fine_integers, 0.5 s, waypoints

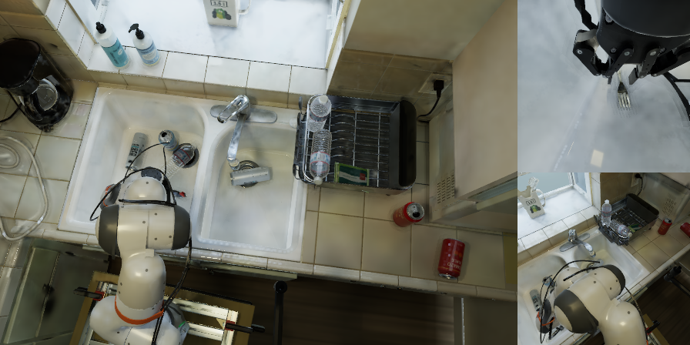R 353 237 -217, -29 34 -89, 93 32 -19, 44. Camera 175 -305 1289, 29 6 -96, 21 -98 0
35304,23714,-21659,-16071,-21457,-1372,4409

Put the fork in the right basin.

35253,24930,-23459,-16401,-21104,-1514,4356
